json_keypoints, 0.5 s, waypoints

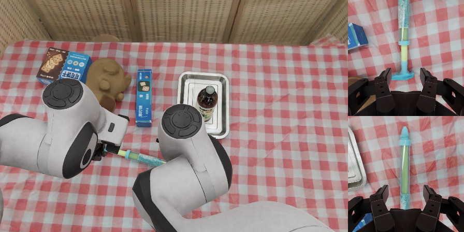R 393 -15 125, -1 0 -100, -99 15 1, 60. L 423 198 124, 0 0 -100, -99 15 0, 50. Camera 239 -14 866, 37 3 -93, 11 -99 1
{"right": {"points": [394.0, -14.5, 244.6, 432.8, -21.1, 124.4, 353.6, -9.2, 124.8]}, "left": {"points": [423.0, 198.4, 244.0, 388.5, 203.5, 124.0, 457.6, 192.9, 124.1]}}

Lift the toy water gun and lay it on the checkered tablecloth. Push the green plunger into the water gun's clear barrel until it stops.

{"right": {"points": [396.4, -13.6, 245.4, 435.8, -20.0, 125.3, 356.3, -7.8, 125.5]}, "left": {"points": [425.0, 197.6, 244.1, 390.5, 202.8, 124.0, 459.9, 192.1, 124.1]}}
